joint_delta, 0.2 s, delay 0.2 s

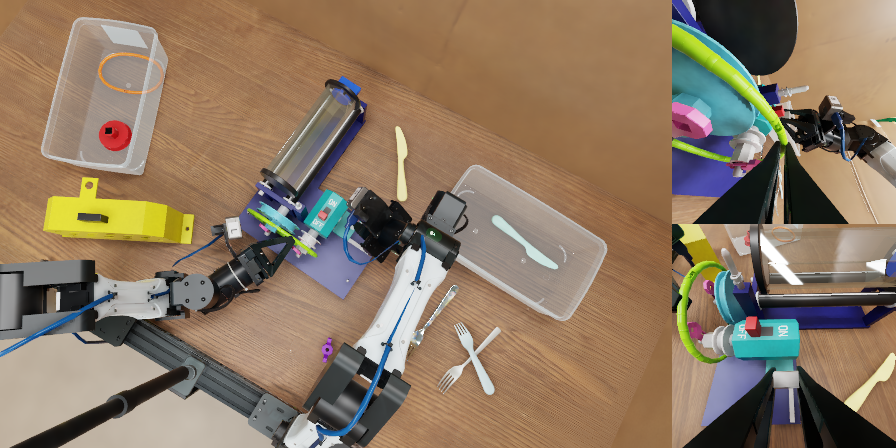R joints -1 119 94 -59 -47 -85, 420 -143 119, 7 73 -68, 99 -10 0, 22. L joints -55 106 29 74 -29 -76, 312 -54 142, 89 -44 -10, -3 -27 96, 6. Camera 271 -180 959, 14 8 -99, 49 -87 0

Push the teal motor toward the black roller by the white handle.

R522505504515495528478 L501499500492503503494
